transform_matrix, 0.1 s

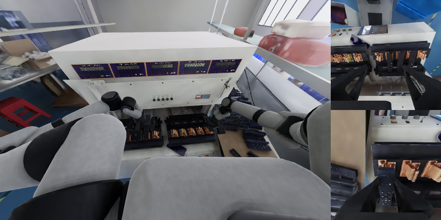R 476 -286 110, 3 -1 -100, -10 99 -2, 34. L 349 183 264, -1 -3 -100, -2 100 -3, 89. Base. Camera 65 60 715, 70 0 -72, 1 -100 0
right matrix: -0.994 -0.104 0.032 0.476 -0.104 0.994 -0.013 -0.286 -0.031 -0.017 -0.999 0.110; gripper: 0.034
left matrix: -1.000 -0.018 -0.015 0.349 -0.017 0.999 -0.034 0.183 0.015 -0.034 -0.999 0.264; gripper: 0.089
base: 0.000 0.000 0.000

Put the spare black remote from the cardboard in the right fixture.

right matrix: -0.994 -0.104 0.033 0.477 -0.105 0.994 -0.014 -0.286 -0.032 -0.017 -0.999 0.107; gripper: 0.023
